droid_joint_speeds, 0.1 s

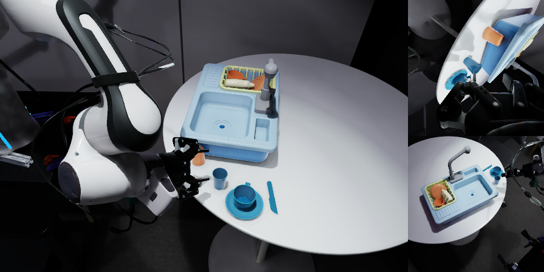R joints -19 32 -20 -116 88 115 -82, 599 -226 103, 66 54 -53, 0 70 72, 66. Camera 589 -720 686, 1 72 -70, 100 -2 0

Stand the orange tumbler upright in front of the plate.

[-0.01, 0.04, -0.04, 0.09, -0.19, -0.22, 0.77, 0.25]
